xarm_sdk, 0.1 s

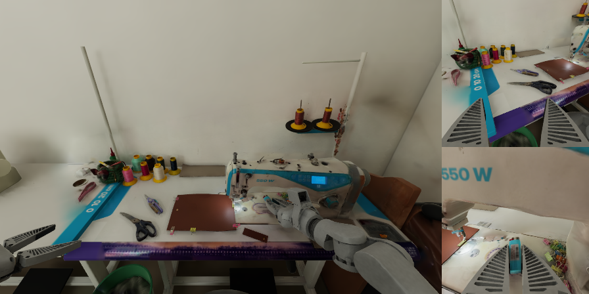R 431 -186 47, 86 26 -43, 29 -96 0, 23. L 230 489 109, 80 -37 -47, -42 -91 0, 119. Base. Camera -123 24 582, 89 0 -45, 0 -100 0
right.set_servo_cartesian([431.3, -185.9, 47.0, -179.7, -64.3, 16.4])
right.set_gripper_position(163)
left.set_servo_cartesian([230.2, 488.8, 109.2, 179.5, -62.1, -24.2])
left.set_gripper_position(840)
base.move(0.0, 0.0, 0.0)

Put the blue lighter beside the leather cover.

right.set_servo_cartesian([431.4, -187.2, 47.2, -179.7, -64.4, 16.4])
right.set_gripper_position(0)
left.set_servo_cartesian([230.3, 489.0, 109.1, 179.5, -62.0, -24.2])
left.set_gripper_position(844)
